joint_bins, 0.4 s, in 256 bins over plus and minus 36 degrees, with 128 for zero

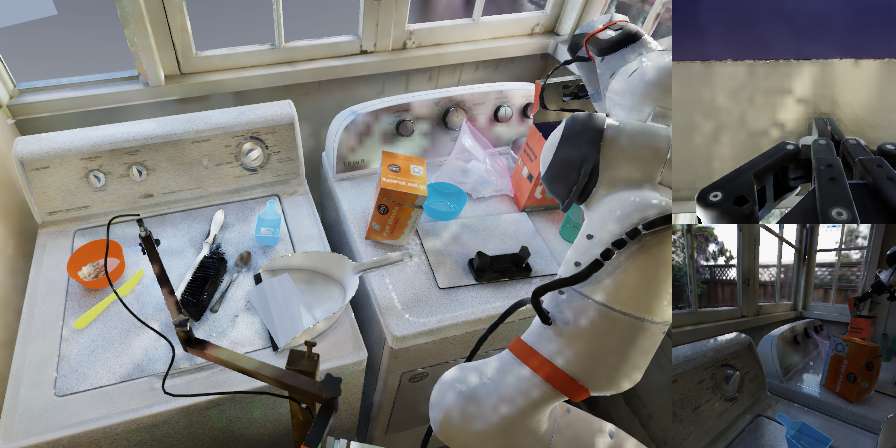R joints -18 32 3 -82 46 148 -67, 834 -175 277, 69 23 -68, -32 95 0, 0. Camera -222 207 869, 67 11 -73, 17 -98 2

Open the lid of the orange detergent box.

129 130 128 130 127 128 129 0
